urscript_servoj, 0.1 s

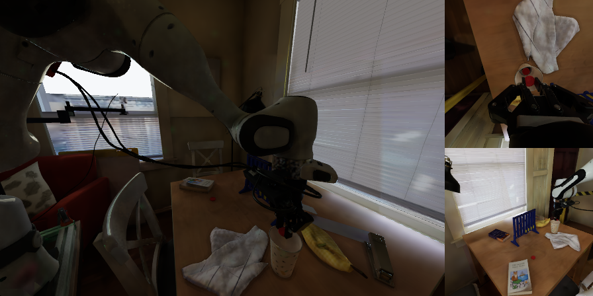R joints -30 33 -9 -98 5 132 -12, 530 -420 145, -1 -2 -100, 48 88 -3, 30. Camera 196 -511 453, 69 69 -24, 71 -71 0
servoj([-0.5214, 0.5735, -0.1642, -1.7128, 0.0870, 2.3089, -0.2043])
rq_move(167)

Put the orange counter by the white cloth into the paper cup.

servoj([-0.5473, 0.6215, -0.1433, -1.6594, 0.1159, 2.2900, -0.2451])
rq_move(254)
